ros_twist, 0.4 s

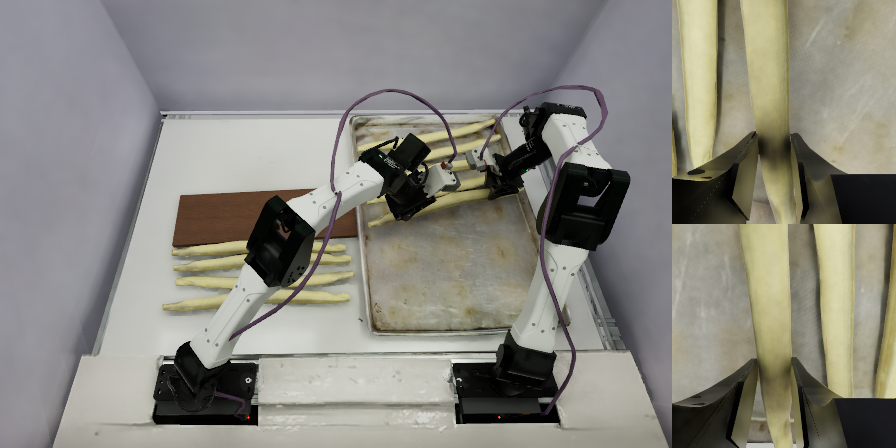R 438 -349 67, -3 51 -86, 99 14 5, 27. L 384 -138 63, 17 -53 -83, -96 -26 -3, 26. Camera -109 45 859, 50 -1 -87, -1 -100 1

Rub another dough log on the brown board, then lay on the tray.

right_twist: {linear: {x: 0.001, y: -0.002, z: 0.000}, angular: {x: 0.00, y: 0.00, z: 0.00}}
right_gripper: {position: 0.020}
left_twist: {linear: {x: -0.001, y: 0.000, z: -0.001}, angular: {x: 0.01, y: 0.01, z: 0.00}}
left_gripper: {position: 0.019}
